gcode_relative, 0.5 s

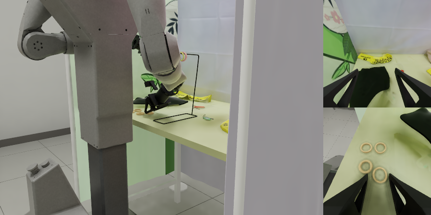R 266 70 20, -13 68 -72, 98 19 -1, 51. L 442 242 273, 92 -2 -39, 0 -100 4, 89. Camera -518 -1061 338, 59 78 -22, 80 -60 -1

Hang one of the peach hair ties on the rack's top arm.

T1 G91 G1 X-1.3 Y2.4 Z-6.8 A0.0 B0.0 C0.0 S50.5
